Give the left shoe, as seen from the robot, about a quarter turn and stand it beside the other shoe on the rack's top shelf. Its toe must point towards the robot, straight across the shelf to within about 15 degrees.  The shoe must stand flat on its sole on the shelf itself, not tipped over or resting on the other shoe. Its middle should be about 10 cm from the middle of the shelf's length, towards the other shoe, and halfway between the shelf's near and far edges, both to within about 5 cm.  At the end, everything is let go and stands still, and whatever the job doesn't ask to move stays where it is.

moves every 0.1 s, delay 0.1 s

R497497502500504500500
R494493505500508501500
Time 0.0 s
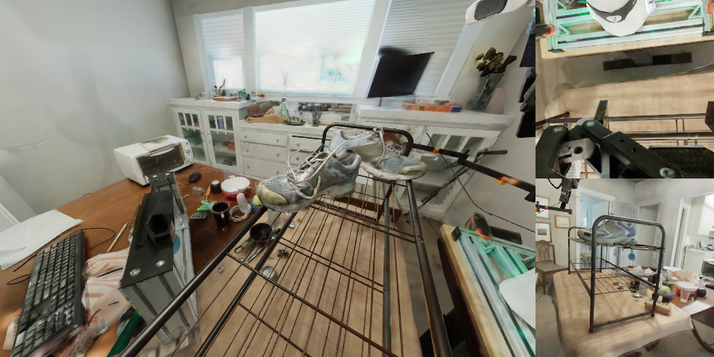C531 R592525302535594497443519420089e680453270

R488488509499515501500
R483484513499520502500
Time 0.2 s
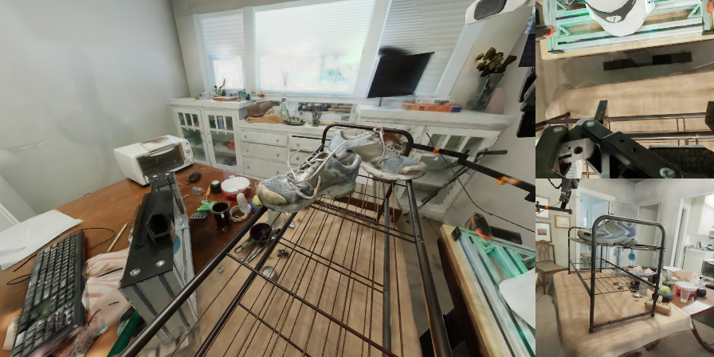C531 R591524303534594496440519423089e680453270

R477480515498525502500
R474479516497527502500
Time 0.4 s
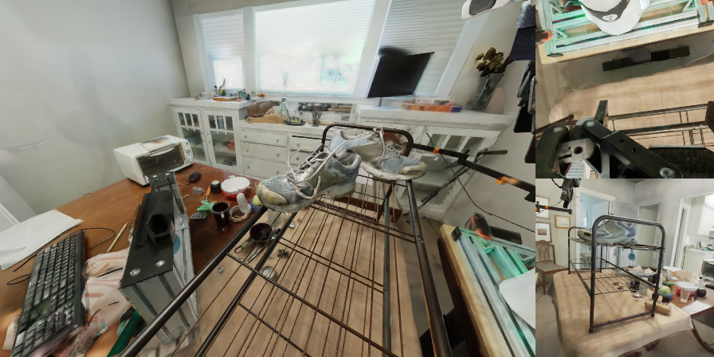C531 R589522305532594493432518429089e678453270

R472479517497529501500
R471479518497529501500
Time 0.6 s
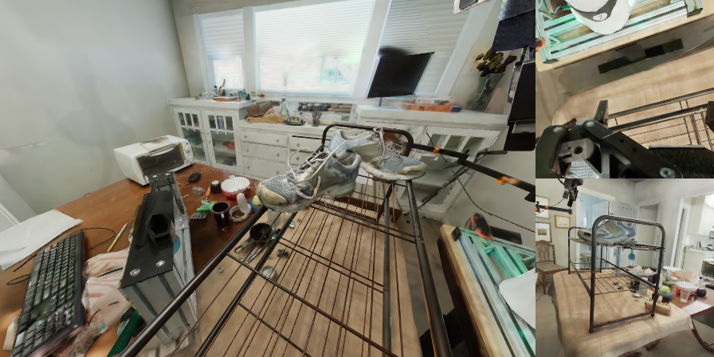C531 R586520308529595489423517439089e675451270

R471481518497530501500
R471481518497530501500
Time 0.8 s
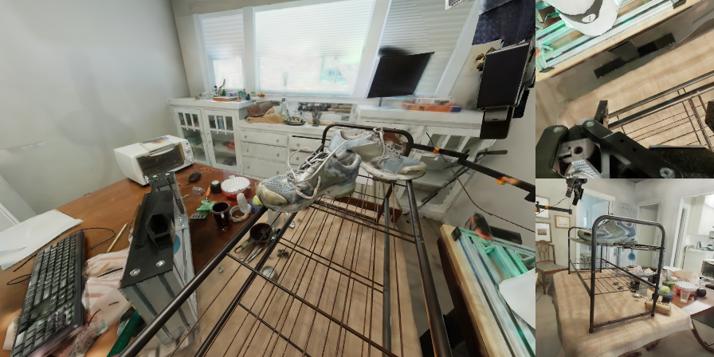C531 R582518311526595484415515450089e671450271

R470483519497530502500
R469484520497529502500
